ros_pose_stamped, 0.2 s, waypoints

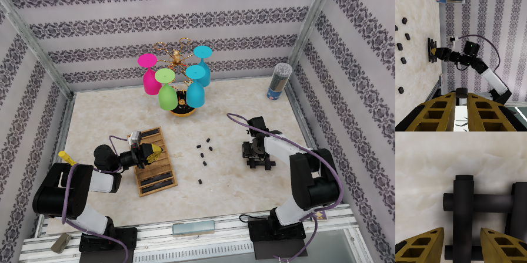R 309 -266 32, 29 -2 -96, -5 -100 1, 38. L 269 113 174, 25 -97 0, 1 1 100, 10. Camera -127 -14 933, 53 -2 -85, -5 -100 0
right_pose: {position: {x: 0.3089, y: -0.2663, z: 0.0325}, orientation: {x: 0.989, y: -0.024, z: 0.145, w: 0.008}}
right_gripper: {position: 0.0377}
left_pose: {position: {x: 0.2687, y: 0.1131, z: 0.1739}, orientation: {x: 0.700, y: 0.095, z: 0.085, w: 0.702}}
left_gripper: {position: 0.0101}

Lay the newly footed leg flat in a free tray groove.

right_pose: {position: {x: 0.3067, y: -0.2672, z: 0.0254}, orientation: {x: 0.988, y: -0.034, z: 0.149, w: 0.007}}
right_gripper: {position: 0.0387}
left_pose: {position: {x: 0.2689, y: 0.1130, z: 0.1728}, orientation: {x: 0.704, y: 0.091, z: 0.084, w: 0.700}}
left_gripper: {position: 0.0032}
